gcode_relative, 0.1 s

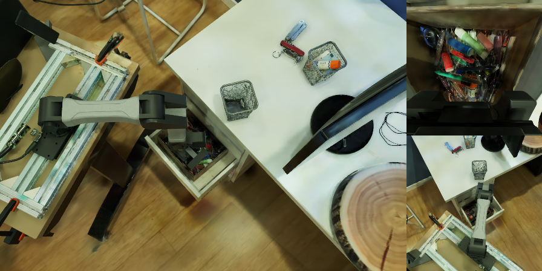R 250 207 -301, -1 18 -98, -33 -93 -17, 46. Camera 508 -100 1031, -12 26 -96, 90 43 0

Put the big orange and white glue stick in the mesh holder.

G91 G1 X1.8 Y1.4 Z-0.3 A0.0 B0.0 C0.0 S47.5
